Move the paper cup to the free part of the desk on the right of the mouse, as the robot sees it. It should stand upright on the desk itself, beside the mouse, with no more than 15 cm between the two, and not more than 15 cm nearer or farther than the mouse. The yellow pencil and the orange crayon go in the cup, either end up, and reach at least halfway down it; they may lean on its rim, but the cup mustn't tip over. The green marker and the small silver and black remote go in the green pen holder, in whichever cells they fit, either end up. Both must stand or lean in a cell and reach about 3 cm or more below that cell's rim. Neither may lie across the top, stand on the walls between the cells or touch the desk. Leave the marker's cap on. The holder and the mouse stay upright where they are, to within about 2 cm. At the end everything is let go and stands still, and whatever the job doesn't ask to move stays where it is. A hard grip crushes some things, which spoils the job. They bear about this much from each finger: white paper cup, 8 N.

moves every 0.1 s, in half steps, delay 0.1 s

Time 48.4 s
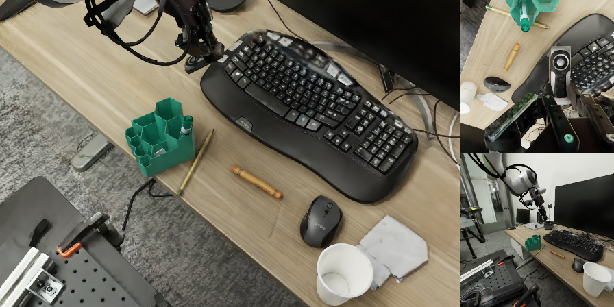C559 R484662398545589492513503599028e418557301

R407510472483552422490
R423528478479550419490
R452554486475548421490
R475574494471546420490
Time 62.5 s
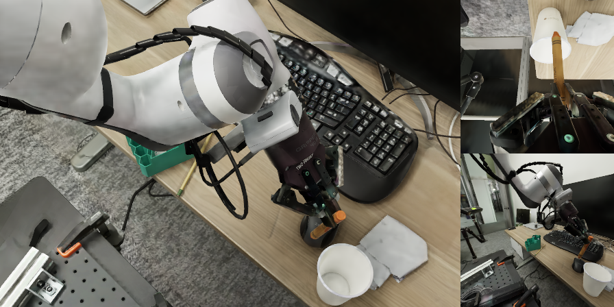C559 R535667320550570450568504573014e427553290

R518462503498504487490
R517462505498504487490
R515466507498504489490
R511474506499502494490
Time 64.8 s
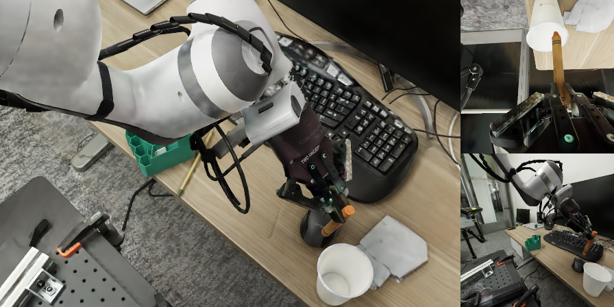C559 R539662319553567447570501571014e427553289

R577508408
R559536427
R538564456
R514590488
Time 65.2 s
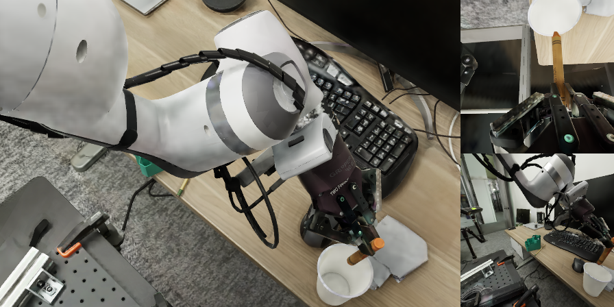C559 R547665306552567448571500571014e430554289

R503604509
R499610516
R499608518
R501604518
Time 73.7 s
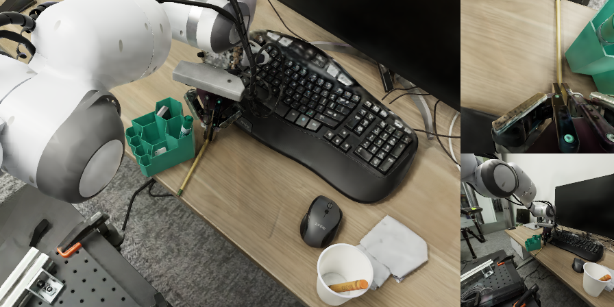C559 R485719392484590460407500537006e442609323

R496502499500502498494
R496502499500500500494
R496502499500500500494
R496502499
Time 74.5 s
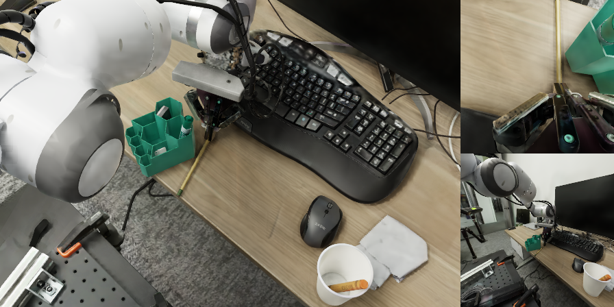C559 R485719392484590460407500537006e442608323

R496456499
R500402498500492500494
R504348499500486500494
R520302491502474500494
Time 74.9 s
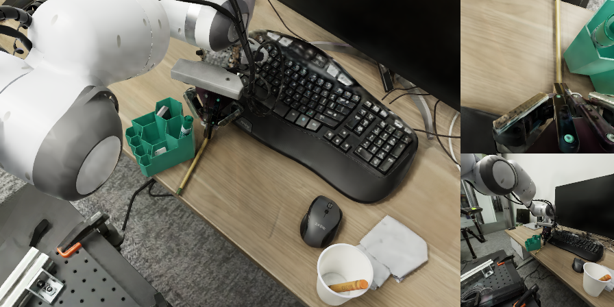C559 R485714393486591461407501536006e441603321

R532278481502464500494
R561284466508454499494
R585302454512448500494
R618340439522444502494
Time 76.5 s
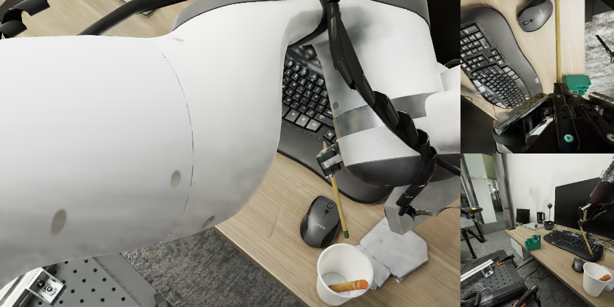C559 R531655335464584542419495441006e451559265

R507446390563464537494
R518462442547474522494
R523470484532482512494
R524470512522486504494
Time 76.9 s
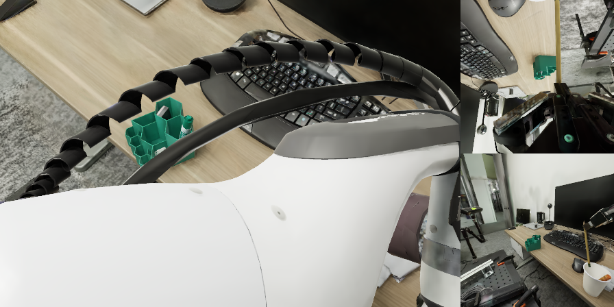C559 R529653319447567553427495432006e457563256

R519464521516488499494
R519460520515490496494
R518460513513492496494
R519466507511494496494
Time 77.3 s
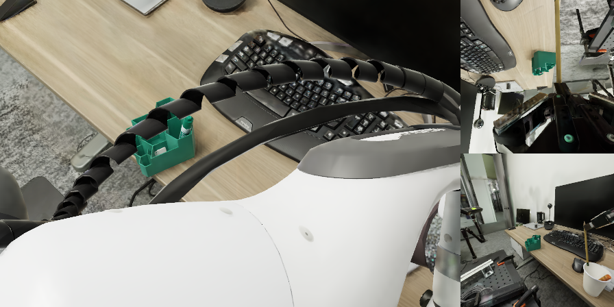C559 R529651321445564553429497430006e460566256

R520476501509496497494
R518486499
R513494498
R507500497
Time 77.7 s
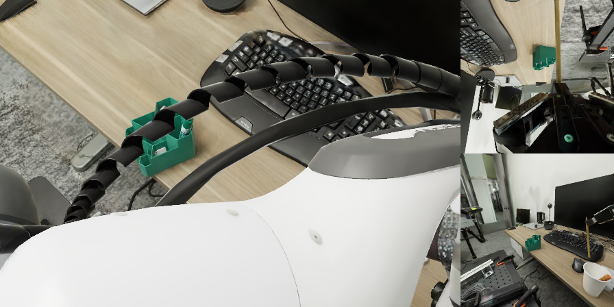C559 R532648322444563554431500428006e461567256

hold
hold
hold
hold
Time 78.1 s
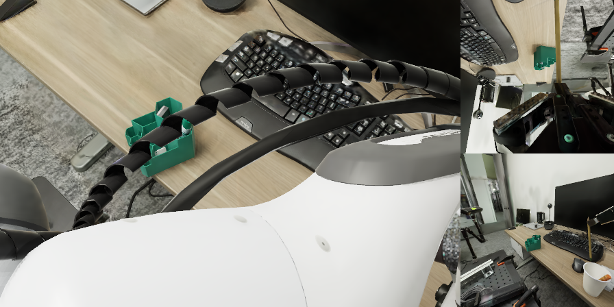C559 R532649322444562555431501428006e461568256

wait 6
R488512490
R479526480
R486552477
R496574477
R508590479
R515602482
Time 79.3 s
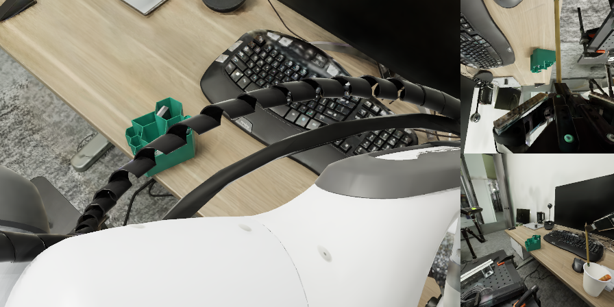C559 R530655318444562554430499428006e462569255

R519608483
R523612484
R523608484
R525604484
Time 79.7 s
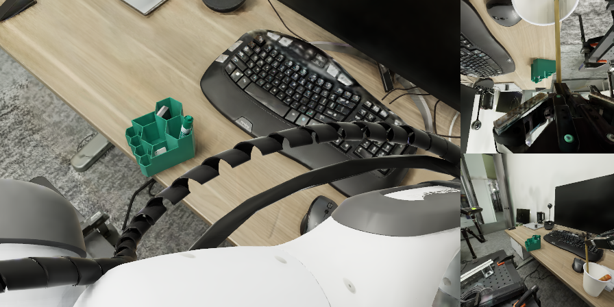C559 R531669316444561555429499429006e466573255

R524578488
R522554492497498495494
R519534495497498493518
R517522497497498493518
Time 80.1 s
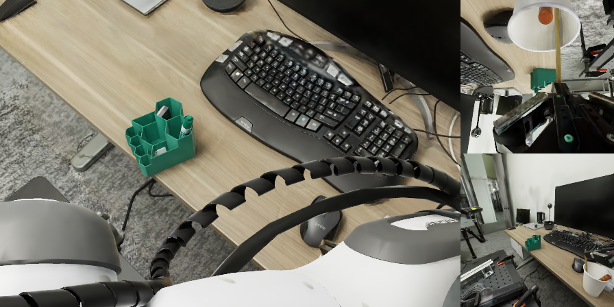C559 R532678315444561556429499429006e469577254

R514516498497498493517
R513516498497496495508
R511516498499496496500
R511516498499496496500
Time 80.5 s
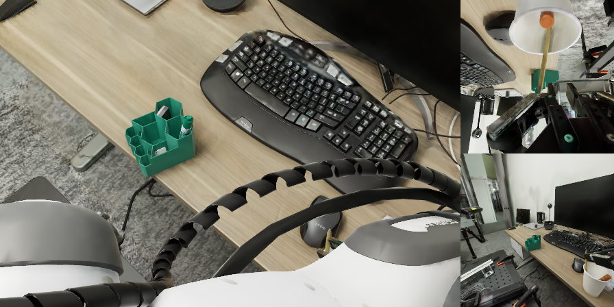C559 R533678315444561556429500429023e469578254

R511516498
R510514500
R510510504
R505506505
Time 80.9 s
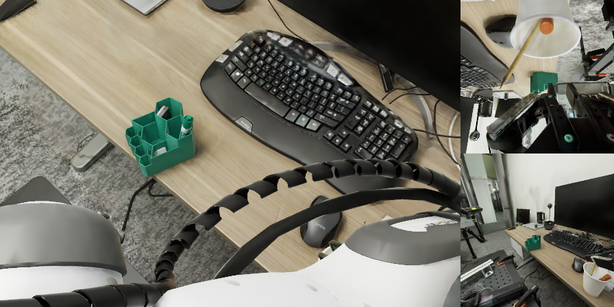C559 R534680314444563554430500428023e469579254

R503502505
hold
hold
hold
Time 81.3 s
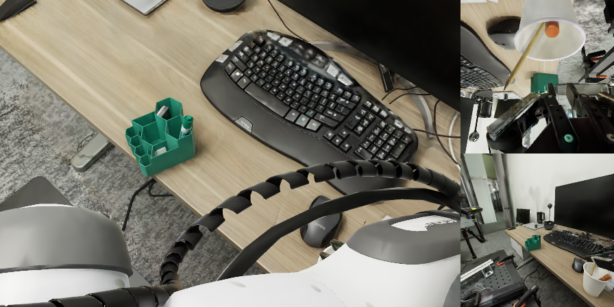C559 R534680315444563554431501428023e470580255

R498498498
R498498498
R498498498
R498498498
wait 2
R513474486
R527450470
R576440462492504490476
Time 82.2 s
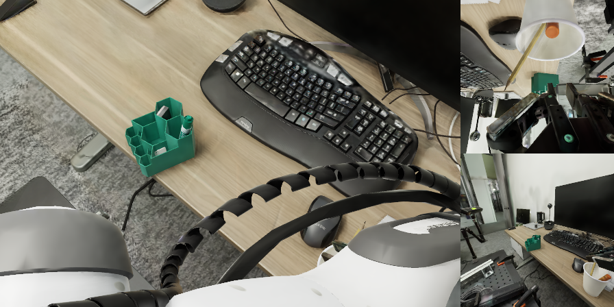C559 R536679313445563555430501428023e470580254

R616440461483508483476
R651482484471512471479
R669528507464514463489
R678574527457514456500
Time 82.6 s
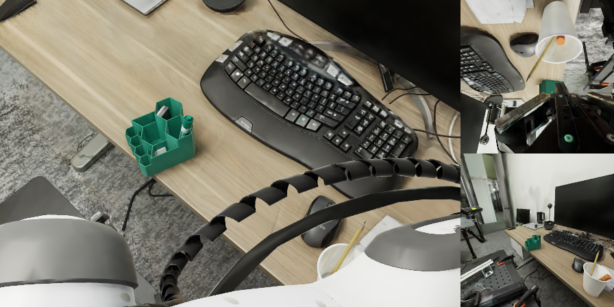C559 R554672307458575550427505432000e472583255

R682602542451516453500
R665632545448516450500
R647650544448516448500
R607670537450514451500
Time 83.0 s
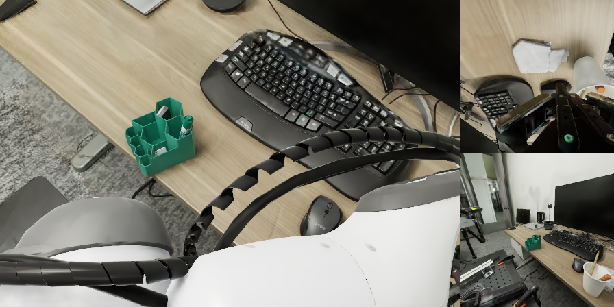C559 R578688312483593533423508436000e476595265

R574682529453514453500
R543652520462510463500
R521618510470508473500
R508578499479506482500
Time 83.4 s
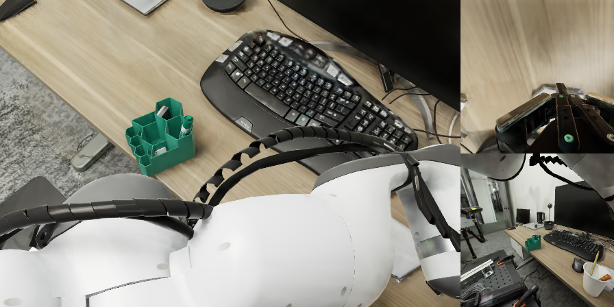C559 R587714317504599514423512438000e477605275

R505552495484506487500
R501526496490506490500
R498512502493504495500
R490504510494504497500
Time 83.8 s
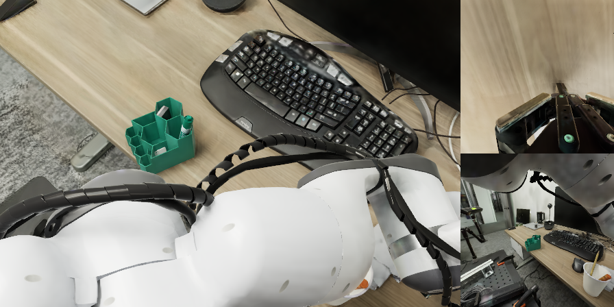C559 R588720318509599510423513438000e477609279

R483504515494504497500
R478504521494504499500
R473504526494502499500
R469504527494502501500
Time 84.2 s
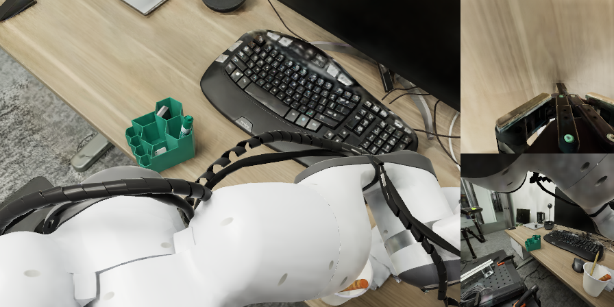C559 R587720320510599510423514438000e476609280

R467504527494504501500
R471504517494504501500
R474504508494504501500
R480504501496504501500
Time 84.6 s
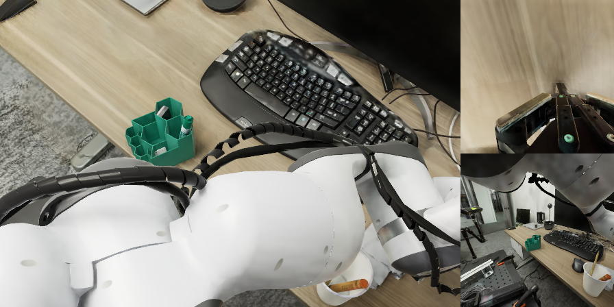C559 R586720324510599510423514438000e476608282

R480504497
R483504495
R483504495
R483504495
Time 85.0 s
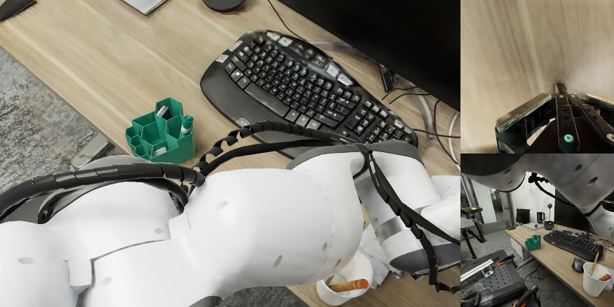C559 R585720324510599509422514439000e475607282

R485504495
R488504498
R492504499
R496504499
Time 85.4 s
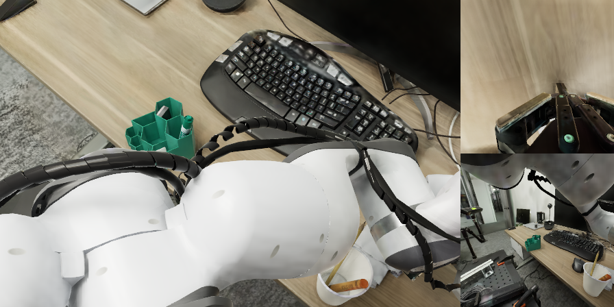C559 R583720324510599507422512439000e475606283

hold
hold
hold
hold
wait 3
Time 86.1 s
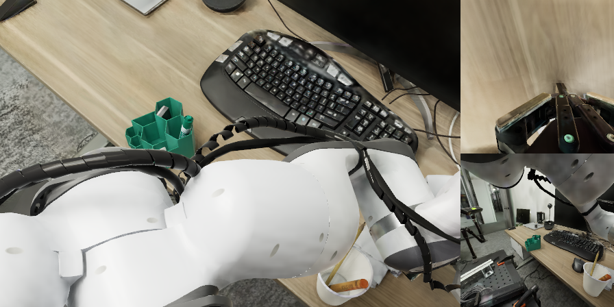C559 R583720324510599508421512440000e474605283

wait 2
R506478491
R512452480
R512410480500498500540
R511370484500498500540
R505348493502496500540
R498342498502496500540
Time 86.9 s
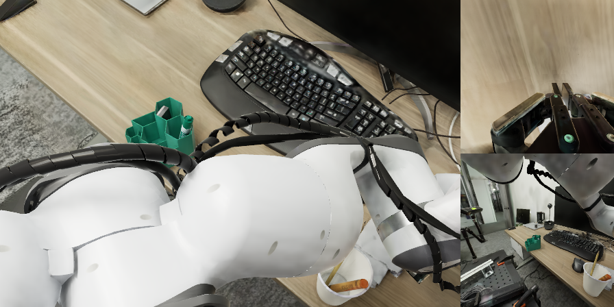C559 R585710321510599507421512440020e473600282

R494382497502496500540
R492426497500496500540
R492462497500496502540
R496482497500496500540
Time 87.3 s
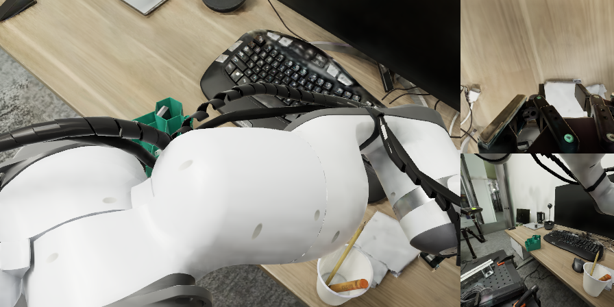C559 R584697321510599507421512441056e471592281

R502484500500496500531
R506480501500496498522
R508476503500496498513
R508480501500496498505
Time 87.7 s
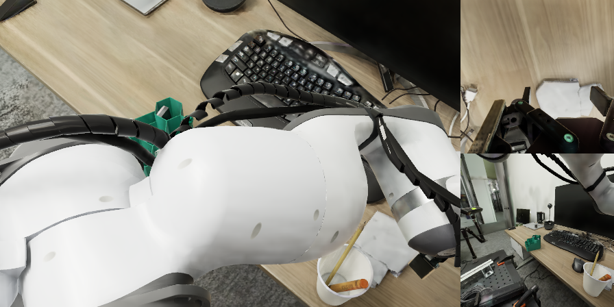C559 R584697321510599507421512440087e471591281

R504486501
R502494500
hold
R500504500
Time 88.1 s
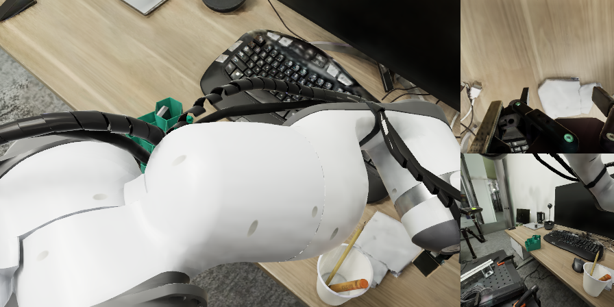C559 R584695321510599508422513439087e470590281

R502504500
R502504500
R502504500
R502504500
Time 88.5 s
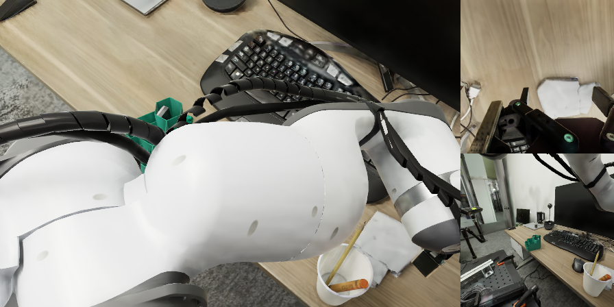C559 R584695321510599507422512439087e470590280

R502504500
R502504500
R502504500
R502504500
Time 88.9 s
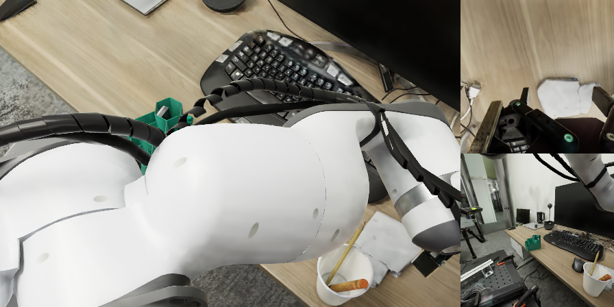C559 R584695321510599507422512439087e470590280

R502502500
hold
hold
hold
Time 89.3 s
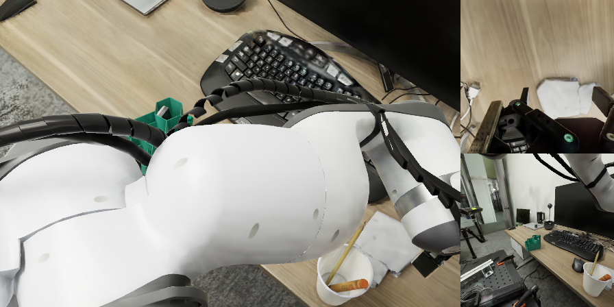C559 R584695321510599507422512439087e471590280

hold
hold
hold
hold
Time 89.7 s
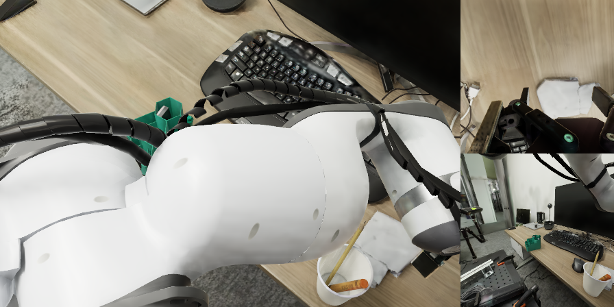C559 R584695321510599507422512439087e471590280

hold
hold
hold
hold
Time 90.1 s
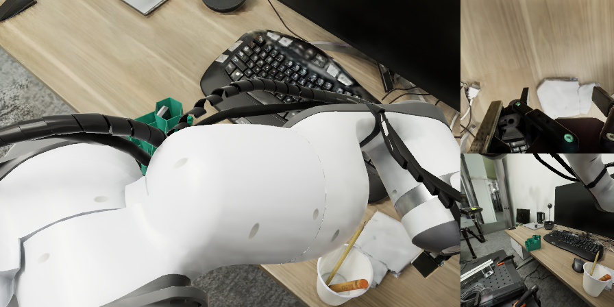C559 R584695321510599507422512439087e471590280

done
